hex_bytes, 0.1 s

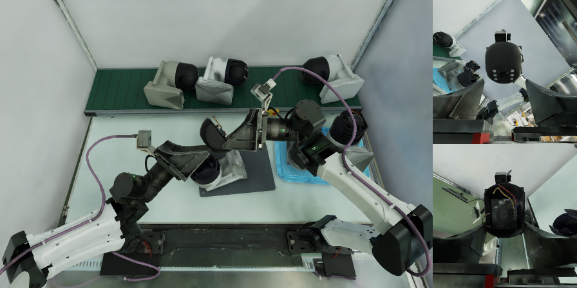R 15 586 352, -100 -4 5, -1 80 60, 73. L -47 597 333, 70 -43 57, 2 -79 -62, 86. Camera 951, -2 86 51, 100 2 0

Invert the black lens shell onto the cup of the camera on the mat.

80980580B7FF8017F79E97FB7F48027E77F47ED007
